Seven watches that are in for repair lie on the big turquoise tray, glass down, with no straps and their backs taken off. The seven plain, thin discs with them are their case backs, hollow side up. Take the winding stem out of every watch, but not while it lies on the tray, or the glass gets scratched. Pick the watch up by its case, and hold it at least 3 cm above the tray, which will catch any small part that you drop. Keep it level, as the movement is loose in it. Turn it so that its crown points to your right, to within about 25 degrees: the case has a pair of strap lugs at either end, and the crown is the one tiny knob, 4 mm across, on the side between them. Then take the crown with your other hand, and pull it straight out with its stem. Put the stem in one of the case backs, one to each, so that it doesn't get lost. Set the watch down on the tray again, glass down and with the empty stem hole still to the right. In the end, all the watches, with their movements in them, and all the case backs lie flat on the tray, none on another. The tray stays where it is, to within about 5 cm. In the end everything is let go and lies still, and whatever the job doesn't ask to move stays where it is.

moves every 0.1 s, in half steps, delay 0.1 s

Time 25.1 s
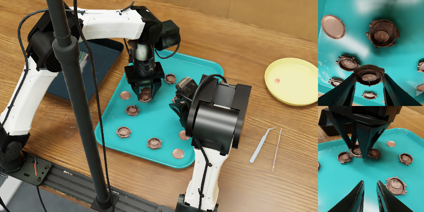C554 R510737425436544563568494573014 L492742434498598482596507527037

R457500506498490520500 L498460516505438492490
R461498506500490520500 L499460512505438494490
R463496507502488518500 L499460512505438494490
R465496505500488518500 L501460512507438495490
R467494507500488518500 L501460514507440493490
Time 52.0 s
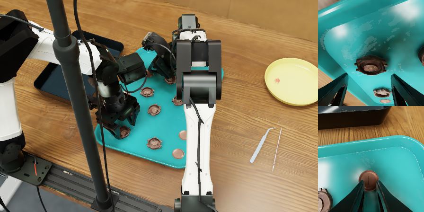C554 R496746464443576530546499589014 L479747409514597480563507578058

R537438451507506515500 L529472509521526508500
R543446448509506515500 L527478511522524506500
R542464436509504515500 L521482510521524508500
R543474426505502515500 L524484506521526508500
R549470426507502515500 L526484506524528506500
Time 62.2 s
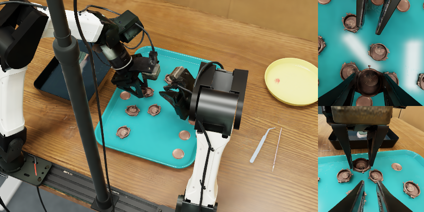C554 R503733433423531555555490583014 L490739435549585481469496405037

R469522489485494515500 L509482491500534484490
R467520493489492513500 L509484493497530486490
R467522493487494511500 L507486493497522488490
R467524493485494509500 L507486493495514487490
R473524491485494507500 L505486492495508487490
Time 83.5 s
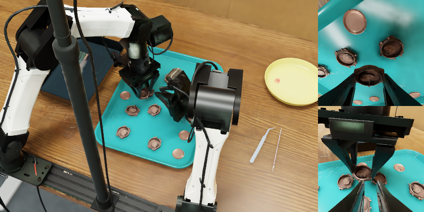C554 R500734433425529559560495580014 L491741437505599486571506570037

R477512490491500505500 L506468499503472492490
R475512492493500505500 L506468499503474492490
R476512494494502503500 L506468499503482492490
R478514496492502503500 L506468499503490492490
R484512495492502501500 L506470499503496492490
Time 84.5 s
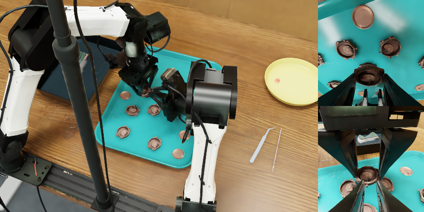C554 R496735434423527558560499580014 L491737438509599489558503582037

R495506493
R497506494
R498502496
hold
hold
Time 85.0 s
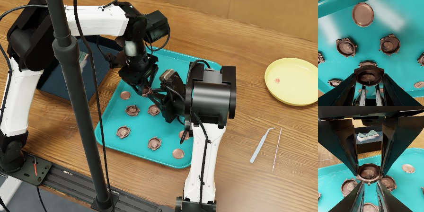C554 R495736433424529558561501579014 L491737438510599489558503582037

R500496500
R500496500
R500496500
R500496500
hold
R500496500
hold
R500496500
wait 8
R500500500502498500486
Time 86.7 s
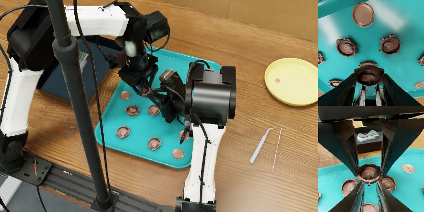C554 R495736433424529558561501579014 L491737437510599489558503581037

R500500500502498500486
hold
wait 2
R504500496
R509500495
R515500487
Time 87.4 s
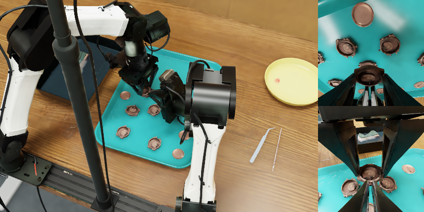C554 R495736433424529558560500580002 L492737438510599489558503581037

R522500480
R531500475
R535500471
R533502465495504493498
R534504459489510485498
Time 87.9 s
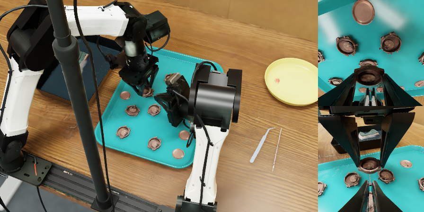C554 R499736429423529557560502580002 L492737437511599488558504581037

R535506447488514477498
R542512442487520469498
R546520436485522464498 L512506503
R547524432485522464498 L524512502
R541524450491518469498 L528512505
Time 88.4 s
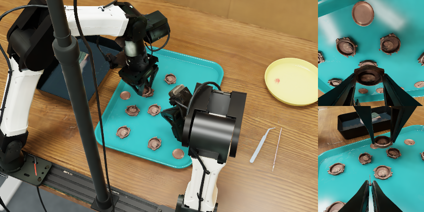C554 R504737414432546557566505575002 L492737437511599488558503581037

R541528446487518471498 L554522507
R542532436481520472498 L577528509
R538528441482518474498 L576526507
R537526451484516474498 L576530505
R535530453482516476498 L574526507
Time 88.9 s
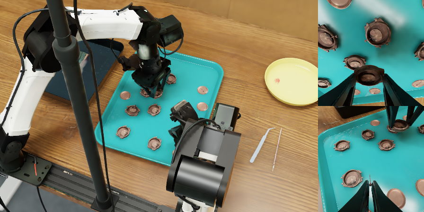C554 R510739402445561558574502568002 L501741438511599489559503580037

R533530453482516478498 L574528507
R527526464486514483498 L556524503
R525526472485512485498 L548524503
R521528474485512487498 L542522504
R519528474485510489498 L538522504
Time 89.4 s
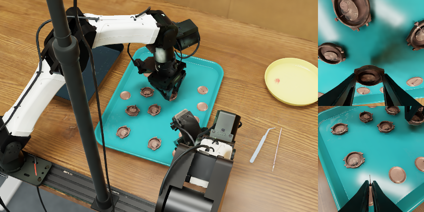C554 R513742395456570556578499563002 L512745440511599489559502581037

R516526475485510491498 L532522501
R514524477487510493498 L530520501
R514520481489508493498 L526518500
R511524485488506495498 L520518498
R509528487490506497498 L514520497
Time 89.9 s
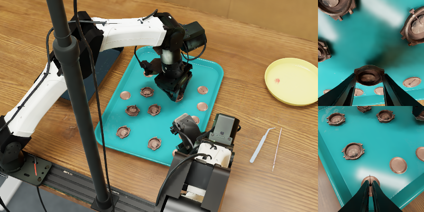C554 R515743392460574555579497561002 L516747440511599489559502581037

R507532489490506499498 L512522497
R507528489490506499498 L512522497
R507524489490506499498 L510522497
R507518489492506499498 L510522497
R507516489492504499498 L510520497
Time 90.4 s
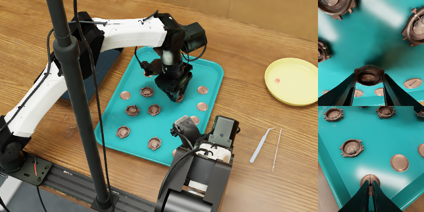C554 R515746392461574555579497561002 L516748440511599489558503581037

R507516491492504499498 L510520497
R507514491492504499498 L510514497
R505512492492504499498 L510504501
R505508494 L508498503
R503506494 L504498502
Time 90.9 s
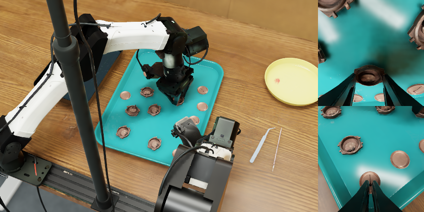C554 R516747391462575554580498560002 L516751439510599488558504581037

R500504496 L502498502
hold
hold
hold
R498498502500500500514 L502498500500500500523
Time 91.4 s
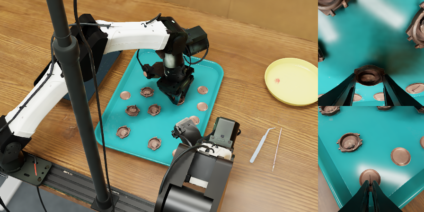C554 R516747391462576553581499559002 L517750440510599489558504582037

R498498502500500500512 L504496502500500500523
R497488506500500500508 L508486503500500500514
R497478508 L508480505
R500456524506498503500 L504472502
R504434545516494502500 L504468500
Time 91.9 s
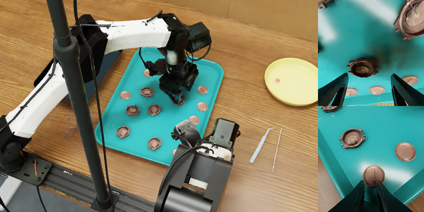C554 R515748389462578549581503558014 L519747441512599490558502582058

R504424569522490504500 L492478495501510506500
R497424578523486508500 L483490492505520513500
R493440576523484512500 L465500487510532517500
R489454569523482512500 L457504486516542520500
R487464557523480512500 L441504482518546520500
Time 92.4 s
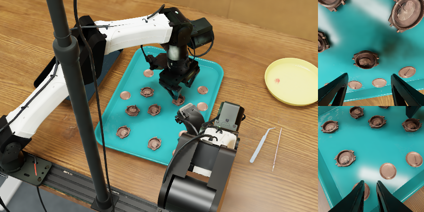C554 R517741398458574553579502561014 L518744440506599491564503577058

R488466547523480512500 L431494481522550520500
R490466545525480512500 L429474485525550514500
R490466545527480513500 L431460489527552511500
R494466544525482512500 L431462489527552511500
R494466540521484510500 L429470489529552513500
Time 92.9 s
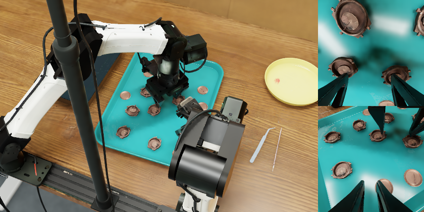C554 R515740404448567554574503568014 L506747435493600502583504556058

R497466534519488508500 L429476489529552513500
R499468530518492504500 L429476489529550513500
R500470526516494504500 L432474492529550511500
R500472524514494501500 L436476494531550511500
R500472522512494501500 L442478495531550511500
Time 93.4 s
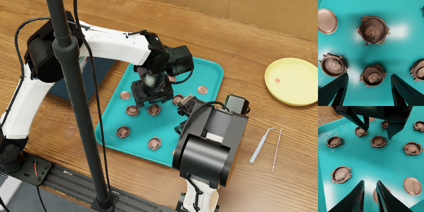C554 R514740406444563554571503570014 L496746432493598520595501530058

R502474522512496501500 L444480495531550511500
R500478516510496501500 L448480497531550509500
R499488508506498503500 L450480497531550509500
R499492506 L452482497531550507500
R502496504 L454486498529550507500
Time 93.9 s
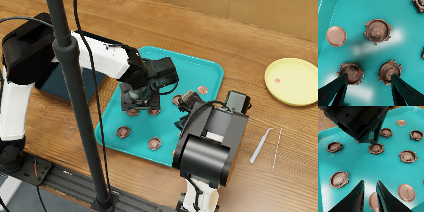C554 R514737408442560556569500572014 L490745430502592539600498501058

L458488498523536510500
L460492498521532510500
L466494499520530506500
L462496496520532506500
L466494497516524505500
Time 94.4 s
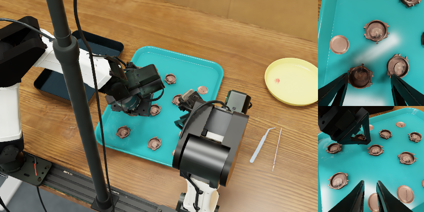C554 R515736409442559556569500572014 L487745430512587549598498479058

L466496495516524505500
L468496495516524504500
L469496493514520505500
L472494495509514507500
L476494498508508505500
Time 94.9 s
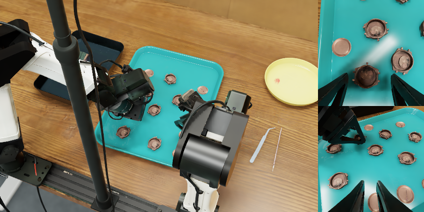C554 R515736409442559556569500572014 L484746429519583552594499466058

L480492498508506505500
L480492498506504503500
L480492498506504503500
L484494500
L492498501
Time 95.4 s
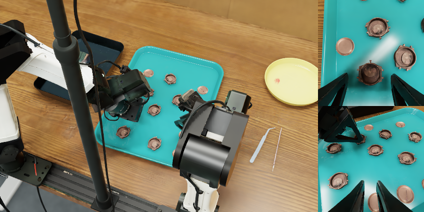C554 R515736409442559556569500572014 L483745429520582554593501464058

L496500500
hold
hold
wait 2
L504508502
L506516505
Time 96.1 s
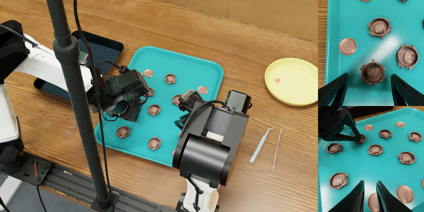C554 R515736409442559556569500572014 L482745429520581554593502463058

L504518504
L498526504497500506500
L498534504497500508500
L498538504495500508500
L498538504495498508500
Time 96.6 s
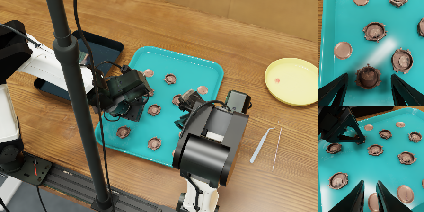C554 R515736409442559556569500572014 L484745430523580555593500462058

L498536504495498506500
L498530504497500506500
L496524502497500506500
L494522499495500508500
L492522501495498508500
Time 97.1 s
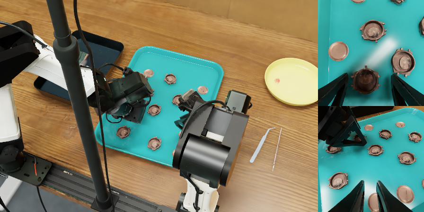C554 R515736409442559556569500572014 L485747430523580555593500462058

L492522501495498506500
L492520501495498506500
L494516499
L498510502
L498504502
hold
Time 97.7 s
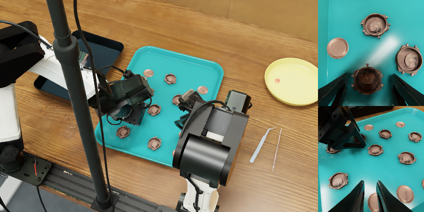C554 R515736409442559556569500572014 L484750430520581554593502462058

hold
hold
L504498500
L504498500
L504498500
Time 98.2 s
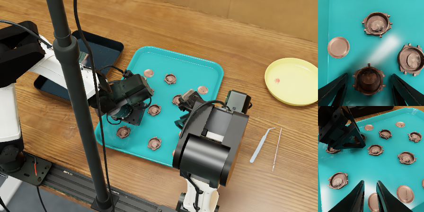C554 R515736409442559556569500572014 L484750430520582554593502462058

L504498500
L504496502
L504498502
L504498502
L504496500
L504496500
L504496500
L504498500
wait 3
L500500500500500500469
L500500500500500500469
L500500500500500500485
L500500500500500500492
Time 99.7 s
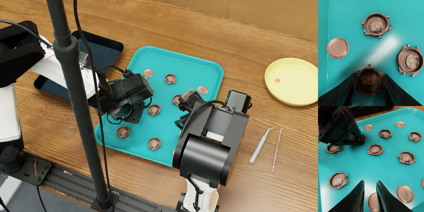C554 R515736409442559556569500572014 L484750430520582554593502463037

L500500500500500500492
L500500500500500500492
L504488502
L510476505
L513456507502512498490
L517440510502524496490
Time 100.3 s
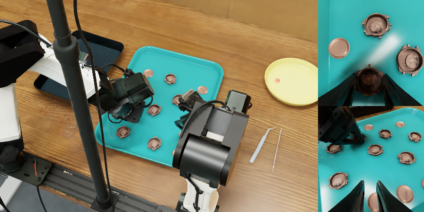C554 R515736409442559556569500572014 L484749430519583553593503462037

L513430511502540496490
L519422512503550494490
L518438506502556496490
L516454500502560498490
R495500506502498502500 L516472498502562498490
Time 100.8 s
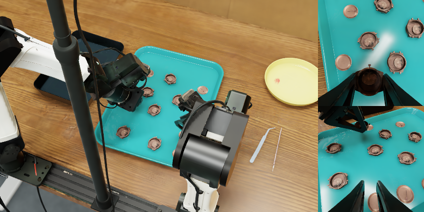C554 R515736409442559556569500572014 L486740432531583547583501444037

R493500511504496504500 L514480497502564498490
R486500519505492507500 L515486495502564498490
R477496526507490511500 L511488491502566498490
R471492531509490515500 L515486491502566496490
R461492532506488519500 L519486494503566494490
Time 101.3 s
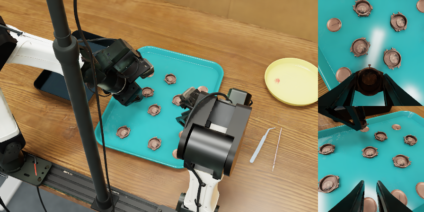C554 R515737414442556558569496573014 L487738434543584534560501420037

R455494532504488520500 L523484494503566494490
R453494532502486520500 L524486496503566494490
R451494530500486520500 L523492494503566494490
R451494530500488520500 L521494494503566494490
R451494526500488520500 L521492494501566494490
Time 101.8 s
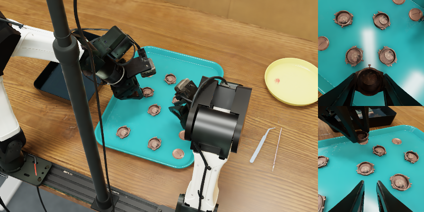C554 R510737423435548559564494576014 L488737434552584516530500405037

R452496522498488520500 L523490494501566492490
R456496516498486520500 L524488496503566490490
R456496514500486520500 L522488496503566488490
R459496508500486520500 L520488496503566488490
R459498504498486520500 L518488496503566488490
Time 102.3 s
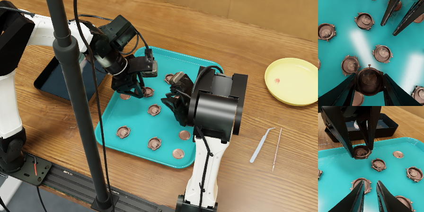C554 R504737430428539557560494579014 L489738435553585495495497400037

R462498502498486520500 L517488494503566486490
R462496502498486520500 L517488494503562486490
R466498497495488516500 L515490493504548484490
R468500495493488513500 L513490493504538484490
R470498497495490512500 L509490493499532488490
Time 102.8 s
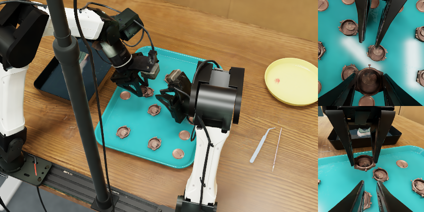C554 R501736432423532555557496582014 L490737435550584478463497407037

R468498499497490512500 L507492493499528490490
R466500497495490510500 L509492495499522490490
R468502497493492507500 L509492495499514490490
R472502495493494505500 L507492495497510490490
R480502494493494505500 L507494495497506492490
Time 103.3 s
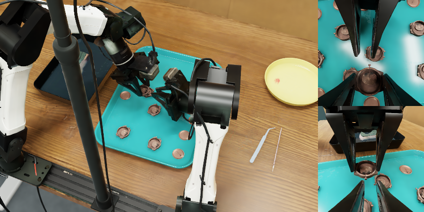C554 R497736434420529553555497584014 L490737435548583473452499412037

R484504495493496505500 L505494494497504492490
R484504495494496503500 L505496494497504494490
R485504493494496503500 L502498496
R485504493496496504500
R489504493496496504500
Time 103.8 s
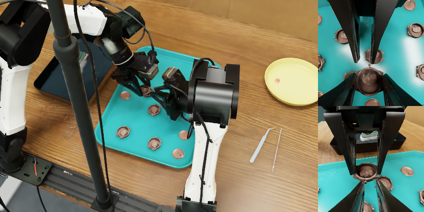C554 R496736434420528553554498584014 L491736434550581470450499413037

R491504493
R495500493
R498500496
hold
hold
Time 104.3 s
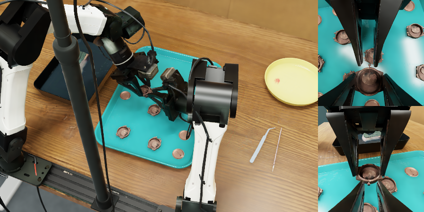C554 R495736433419528551553500585014 L491736434551581470450499413037

hold
hold
R500502500500500500486
R502502500500500500486
hold
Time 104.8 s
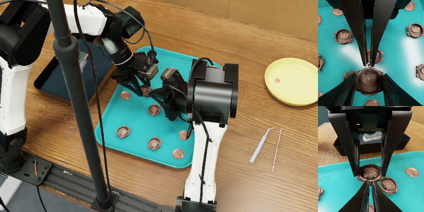C554 R495736433418528551553500585002 L491736434550581470450499413037

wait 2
R504500496
R509500495
R517500490
R524500482
R532498479
R536492477504500496498
R542490478505510492498
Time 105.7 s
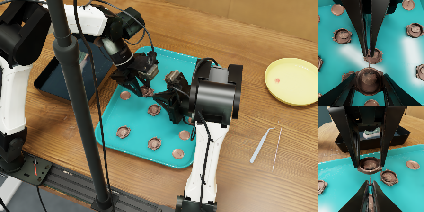C554 R498738431418530549553506585002 L491737434550581469450498414037

R550482485507520485498
R559484490502534480498
R571496495496544476498
R582506500488550475498
R588510504484554476498
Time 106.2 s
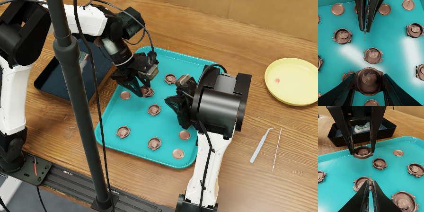C554 R508737428428536560565502576002 L491737434550581469450498414037

R588512508482556476498
R584512508480556478498
R576516505478558480498
R570514505478560482498
R558516503475560484498 L501504488
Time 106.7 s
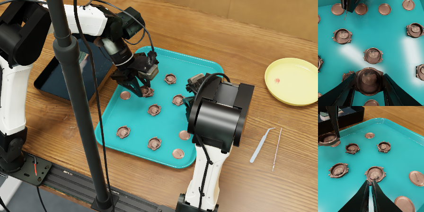C554 R521740429454552572585501553002 L491737434550581469450498414037

R550516503473560485498 L502510474
R540516502475558486498 L497524443
R542512502477558488498 L490536413495498506490
R540504502485548489498 L488534416493498509490
R542496506489546489498 L485534420493496511490
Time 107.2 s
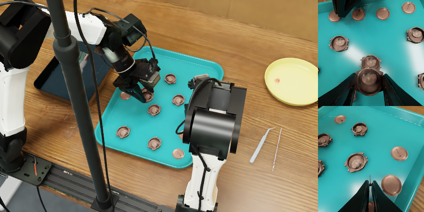C554 R526745429480568570597502526002 L493739428553580472449503414037

R539490510493542489498 L485534428495496510490
R535484513495538491498 L483536426495496510490
R532476519499532492498 L482532440493496509490
R530474519501528492498 L481530450495496510490
R526476519503524492498 L482528458495496508490
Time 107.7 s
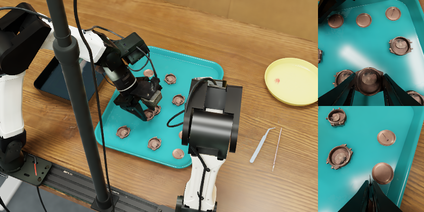C554 R529748427494576564600502507002 L494743417553580471449502414037

R525478516503522492498 L482526460497496508490
R521480514503520492498 L481524464497498508490
R519482514503518492498 L481524468497498510490
R519482514503516492498 L481522470497498508490
R517486514505512494498 L480526476497498508490
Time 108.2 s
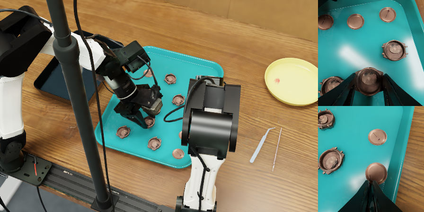C554 R531748428501578563600500498002 L494746413553580471450502414037

R515492513505508494498 L478530478497498508490
R513494511505506494498 L480528482497498508490
R511492511505506494498 L478526480497500510490
R511488511505506494498 L478524480497500510490
R511486511505506494498 L478524480497500510490
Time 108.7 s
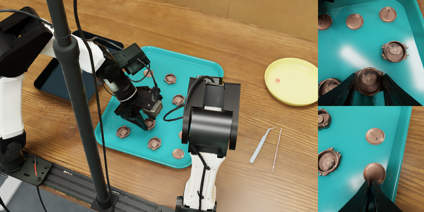C554 R531749428502578562600500496002 L495747412553580472450502413037

R511486511505506492498 L478524482497500510490
R513486511505506492498 L478524482497500510490
R509486511507504495498 L483518486497500508490
R507488511504504496498 L489512491
R503492506 L492508495
R502494502 L496504498
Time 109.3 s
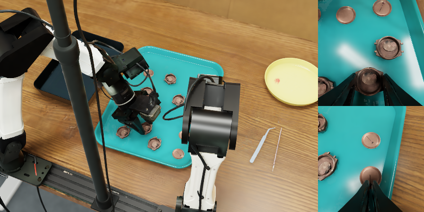C554 R533748429506577563600498493002 L492749410551581471450500413037

hold
hold
hold
R498498500500498500514 L502500500500500500523
R500496502502498500512 L504498500500500500523
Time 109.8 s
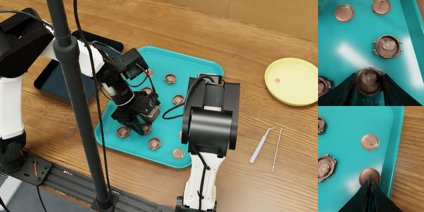C554 R533748430507577563600497493004 L492750410550581471450500413040

R499486506502498500508 L508488503500500500514
R499476508 L514476505
R499458506506490501500 L517462508
R498442504512480499500 L527448515503500494500
R496442496516468500500 L528450525508488499500
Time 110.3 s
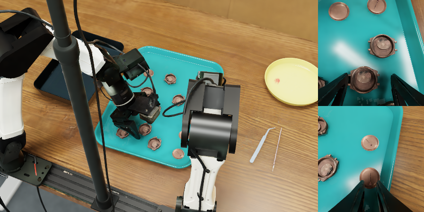C554 R533745429506578563600497494014 L491749409547583468450495413058

R495448489518458502500 L529454535514478501500
R490470479518454502500 L531458557517466510500
R481488470516448504500 L531460575517458516500
R475506464512448505500 L537466596518456518500
R474512461512448505500 L536480604516456520500
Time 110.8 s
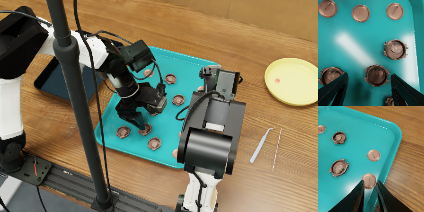C554 R534736429492570571599497513014 L494743415544588480464496407058

R473510467512458505500 L526498589510464519500
R473512467509460507500 L522502590508464519500
R475512466509460509500 L525498601508462517500
R477514466509462509500 L528494605511464515500
R477518468507464509500 L528498607510462517500
